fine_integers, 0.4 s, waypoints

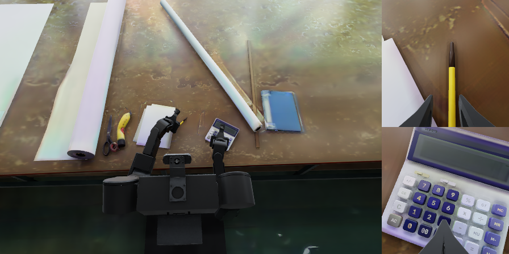R 393 -226 44, 61 -14 -78, -23 -97 0, 0. L 512 28 34, 50 -41 -76, -64 -77 0, 29. Camera -150 -34 1213, 47 -2 -88, -3 -100 1
39279,-22626,4436,28712,-3311,10162,0,51212,2786,3365,25871,-9291,9499,2863

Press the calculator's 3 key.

39239,-22710,2367,28826,-3285,9874,0,51224,2775,3371,25872,-9287,9495,2996
